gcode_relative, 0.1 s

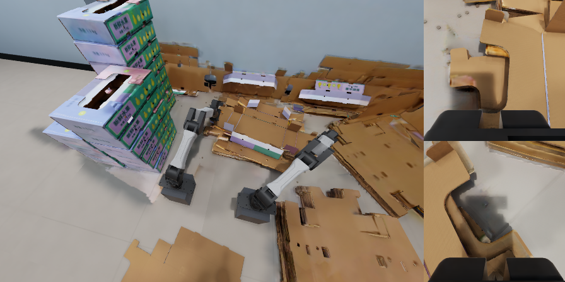R 454 -606 91, 36 -34 -87, -67 -74 1, 0. L 616 133 87, 64 -8 -76, -12 -99 0, 0. Camera -177 -25 959, 55 13 -83, 24 -97 0

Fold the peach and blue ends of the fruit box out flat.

T1 G91 G1 X-0.1 Y0.3 Z0.2 A0.0 B0.0 C-0.2 S0.0
T2 G91 G1 X0.1 Y0.1 Z0.4
